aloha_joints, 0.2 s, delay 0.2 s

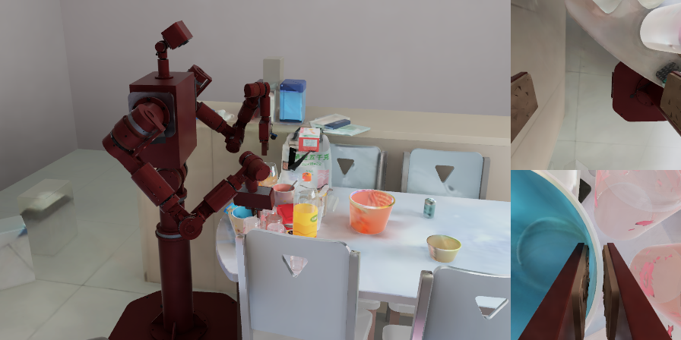R joints 132 -84 -113 -91 44 110 -40, 352 -114 84, 7 40 -91, 98 -19 -1, 7. L joints 43 73 -65 -112 -52 140 -52, 337 407 172, 1 -2 -100, 0 -100 2, 74. Camera 530 -1837 897, -10 93 -34, 99 11 0
[0.748, 1.279, -1.126, -1.961, -0.916, 2.447, -0.905, 1.00, 2.300, -1.472, -1.980, -1.596, 0.768, 1.921, -0.691, 0.09]

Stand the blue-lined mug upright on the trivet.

[0.748, 1.279, -1.126, -1.961, -0.916, 2.447, -0.905, 1.00, 2.363, -1.508, -1.947, -1.644, 0.776, 2.035, -0.633, 0.00]
